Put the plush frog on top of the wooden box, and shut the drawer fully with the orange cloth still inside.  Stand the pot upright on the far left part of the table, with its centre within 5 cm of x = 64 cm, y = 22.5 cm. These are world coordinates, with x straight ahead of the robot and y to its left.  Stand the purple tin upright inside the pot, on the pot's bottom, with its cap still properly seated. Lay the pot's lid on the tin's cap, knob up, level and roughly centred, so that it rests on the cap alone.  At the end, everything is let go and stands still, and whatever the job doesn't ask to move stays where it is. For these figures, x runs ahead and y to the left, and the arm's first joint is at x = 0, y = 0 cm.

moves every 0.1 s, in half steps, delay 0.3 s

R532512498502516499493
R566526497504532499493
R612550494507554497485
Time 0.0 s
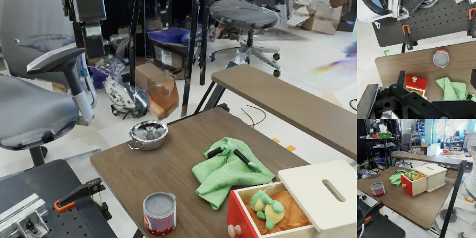C533 R470547353507598480461521590089e375465291

R648568492509570496490
R666584494510580498482
R673594495510582498490
R670602499508584499481
R669608501508584499490
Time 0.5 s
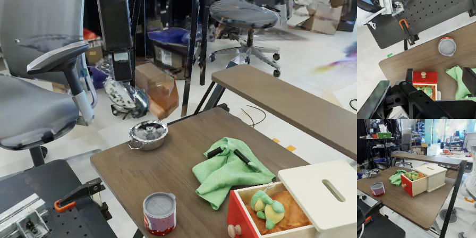C533 R489557351504599485497515599065e388462299

R664612501508584499488
R662614500510584498500
R657620499510586498500
R653624501509586496500
R641630502510584498500
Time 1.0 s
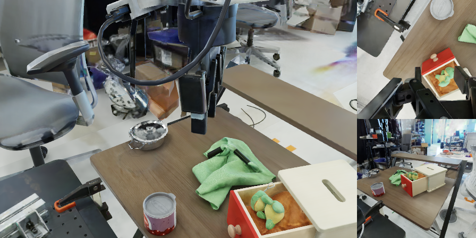C533 R514576350500600491543508590048e414461310

R629632504510580498500
R597616506510566498500
R570600508510554498500
R543560511506536500500
R525526509504522500500
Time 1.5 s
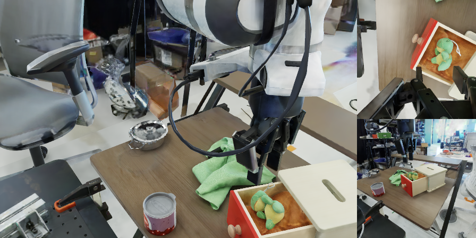C533 R537599349500600497581502559048e440470315

R516502509504514499500
R511492506504508499500
R509492505504506499500
R504494505503506501500
R503496503
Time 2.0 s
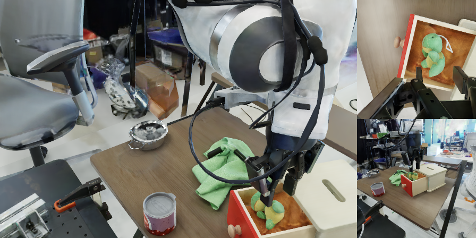C533 R542608349500600499588501548048e449475317

hold
hold
hold
hold
hold
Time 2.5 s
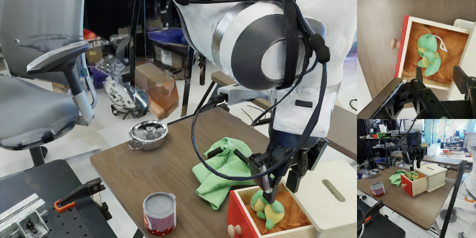C533 R543607350500600500589500545048e450476317

R497520499
R499542498500498500500
R500556500
R503564501
R505550502
R507534501
R508516503
R510504503
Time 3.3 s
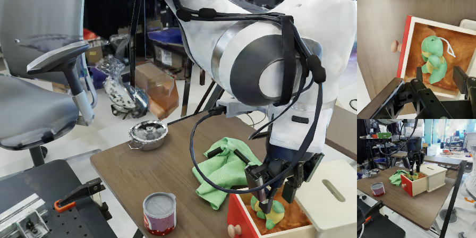C533 R541616349498600500589502545048e452478318

R510500503500496496493
R508502503500496496493
R505502502500496496490
R504504500
R501504497499498498461
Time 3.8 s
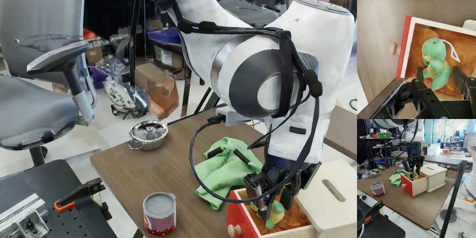C533 R542617350499600500589501545040e454479319

R499504496500498500465
R497504497500498500468
R497502497500498500477
R497502497500498500482
R497500497500498500483
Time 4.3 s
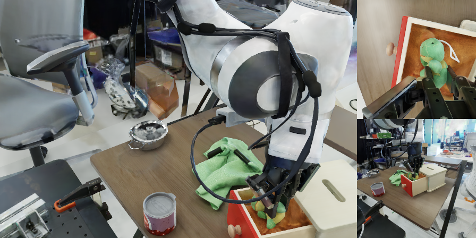C533 R542617350500600500589500545018e454480319

R497462497500498500483
R497422497
R527394502
R554374506
R599404516
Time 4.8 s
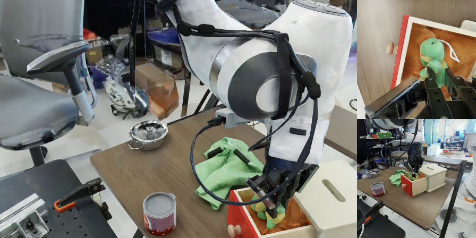C533 R543616350501600501588499547018e453479319

R632446522
R616506520500502506490
R594554518499502507490
R560566515499502509490
R537552511500502506490
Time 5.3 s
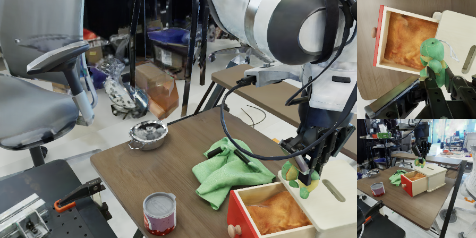C533 R558598352503600500588497547018e454480319

R523524508
R513504506
R506498504
hold
hold
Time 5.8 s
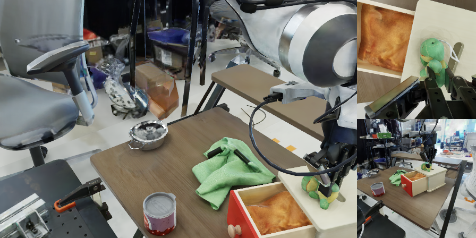C533 R565608354502600500588498547018e462488321

hold
hold
hold
hold
hold
hold
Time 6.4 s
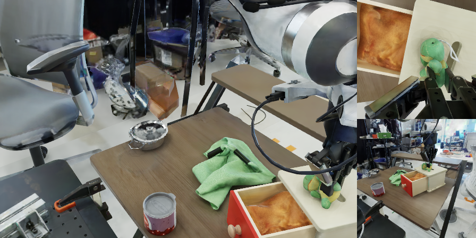C533 R566608354501600500589499546018e463489321

R498500501501500502529
R498498501501500502529
R498498501501500502528
R500494500500500500519
R500458500500498500511
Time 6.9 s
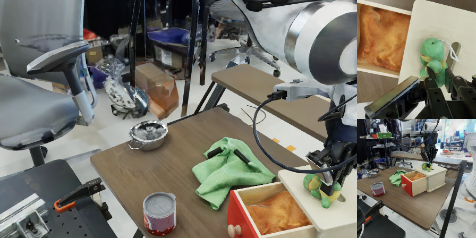C533 R566608354500600500589500546031e463489321

R500424500
R474394493499482498500
R444372488499466496500
R387398476498444494500
R339434463498430494500
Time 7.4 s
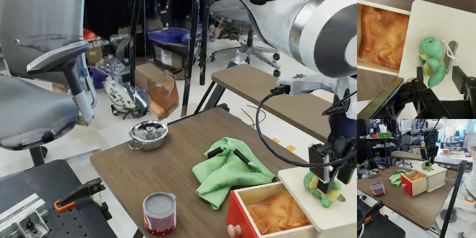C533 R567602354500600500588500548046e460487320

R306486453497420493487
R295522446496416489487
R299554445495414487482
R306572446494412485491
R325592452496412484484
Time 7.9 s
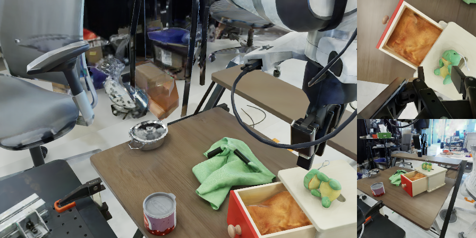C533 R543593352501600501557498582033e445473316

R344606455496412484491
R384622465496414484484
R418630473496416484491
R460614486498430486489
R490598496500444489500
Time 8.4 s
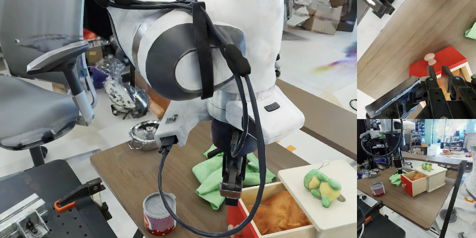C533 R517612346505600502511498599014e437468314

R518562501501464491500
R535530506501478493500
R566506514501486493500
R591494522501490493500
R603494525500492496497
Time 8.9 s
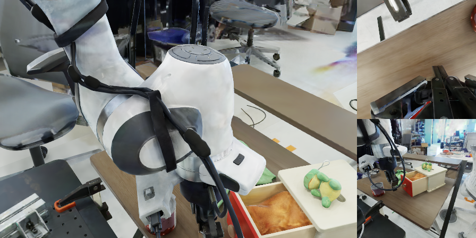C533 R514630345507600503480498598003e447474315

R606498528499494498497
R610500531
R611502531
R597504528
R583504525
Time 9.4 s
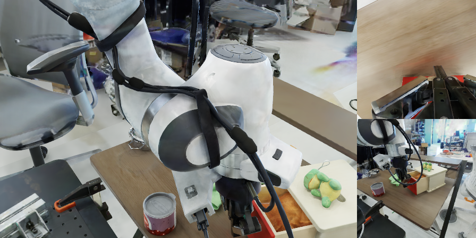C533 R530628348509600503478499597000e454479316

R559504519
R543504517
R524502512
R513498510
R505496507
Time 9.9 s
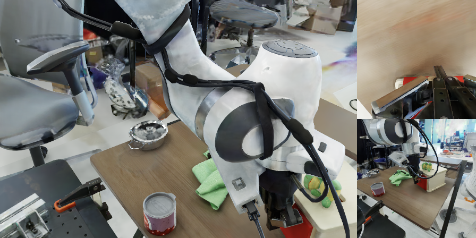C533 R545629352510599503477499597000e460485317

R502494506
R502494506
R502494506
R502494506
R501494504
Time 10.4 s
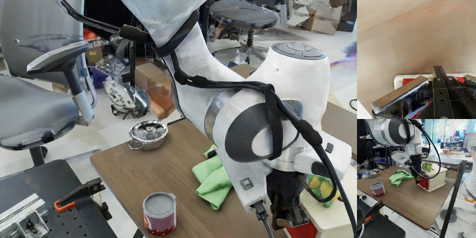C533 R546630352509600503477499597000e462487317

R501496502
R500496500
hold
hold
hold
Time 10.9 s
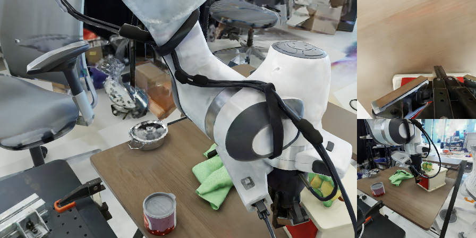C533 R547629353510599504476499597000e461486316

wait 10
R473484498
R447470497500496500500
R412454527499488503500
R385444557497482503500
R372448590497478503500
R369456609495476504500
R371470619493478505514
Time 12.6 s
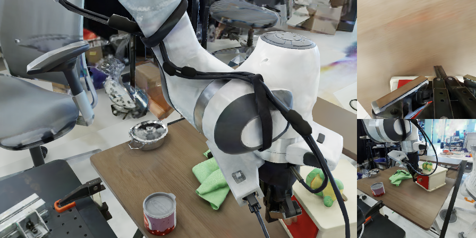C533 R539624356509599505472498596000e457482317

R376480621491480506508
R384488620490480506514
R392494619490480506506
R400500620489480504517
R407504622489480504510
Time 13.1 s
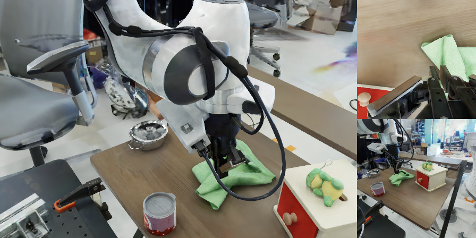C533 R517618381507600506456497590010e446475323

R413508626488480503518
R417516632491480504510
R421528637491480504519
R425540640489480504510
R431556635489482504512
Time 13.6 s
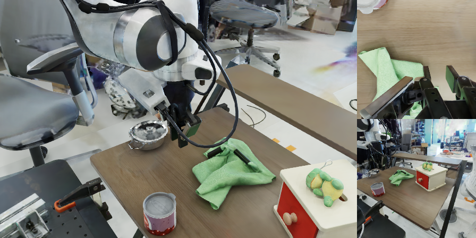C533 R494616409503600505441498580037e442476333

R438566630490482502500
R461576596490488502500
R481582566490492502500
R503572533491498499500
R514560514490500497500
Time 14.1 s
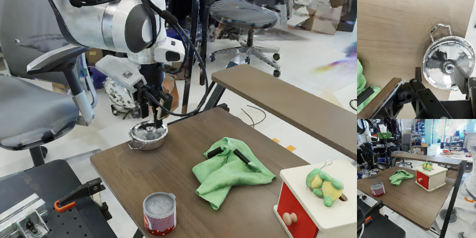C533 R480622430500600504430497572050e443482343

R517544506492502497500
R515534505494502496500
R511526506494502496500
R509522505494502496500
R509520505493502494500
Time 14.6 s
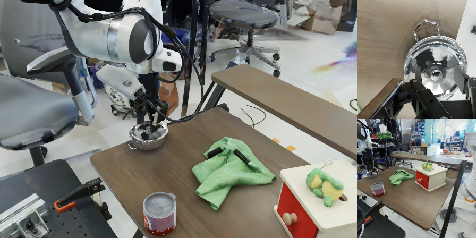C533 R479630434498600503429497570050e446489348

R508520503493502494500
R508520503494502496500
R505518502495502498500
R505514502
R504506500
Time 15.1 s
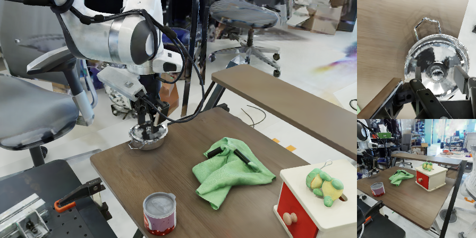C533 R479631434499600502429498570050e447490349

hold
R501496497
R499496496
R499498496
R499498496
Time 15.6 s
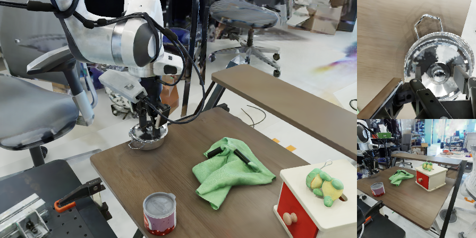C533 R480633435500600500429500571050e447492351

R499498496
R499498496
R499498496
R499498496
R499498496
R499498496
R499498496
R499498496
R499498496
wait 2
R499496498
hold
R501498504500500500460
R501500508500500500460
R501502508500500500460
R501502508500500500463
R501504508500500500472
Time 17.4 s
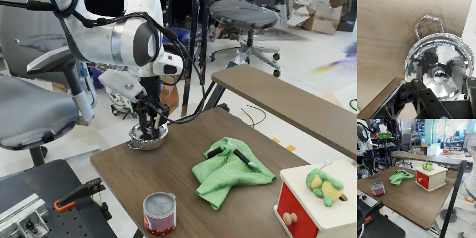C533 R480632434500600500429500571038e447491351

R499506507500500500481
R500482500500500500484
R501458493500500500484
R510444444500500500484
R516434395
